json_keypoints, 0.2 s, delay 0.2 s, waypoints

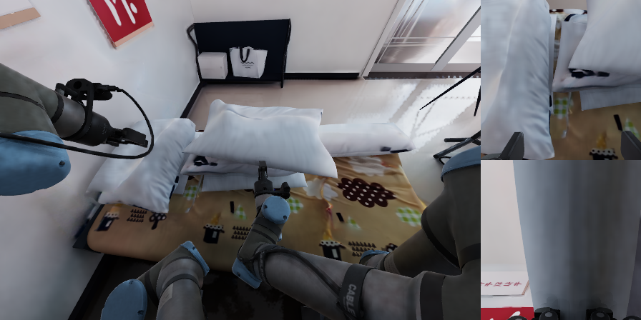R 523 -11 338, 99 12 2, 2 0 -100, 21. L 373 375 570, 49 1 -87, 3 -100 0, 88. Camera 68 -3 907, 62 11 -78, 12 -99 -5
{"right": {"points": [404.0, -25.4, 335.2, 522.6, -11.2, 358.7, 523.6, -11.2, 317.7]}, "left": {"points": [314.5, 373.8, 674.5, 374.2, 321.4, 569.7, 371.2, 429.0, 569.5]}}

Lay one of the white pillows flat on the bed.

{"right": {"points": [403.7, -25.9, 360.4, 522.6, -11.6, 373.7, 523.1, -11.5, 353.6]}}
